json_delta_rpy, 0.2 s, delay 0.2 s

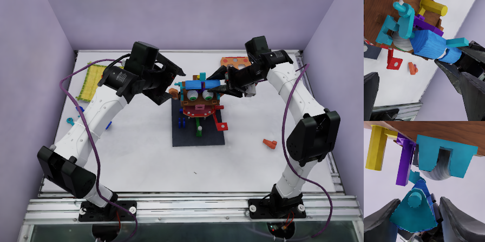R 375 -67 248, 13 71 -70, -98 -4 -22, 38. L 341 62 300, 60 -40 -69, 48 -51 71, 81. Camera -164 54 954, 49 -2 -87, -2 -100 1

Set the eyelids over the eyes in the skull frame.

{"right": {"position": {"x": 0.4, "y": -0.1, "z": 0.2}, "rotation": {"roll": -0.1, "pitch": 0.2, "yaw": 0.1}, "grip": 0.00}, "left": {"position": {"x": 0.9, "y": 0.4, "z": 1.8}, "rotation": {"roll": -0.1, "pitch": -0.4, "yaw": 0.4}, "grip": 1.00}}
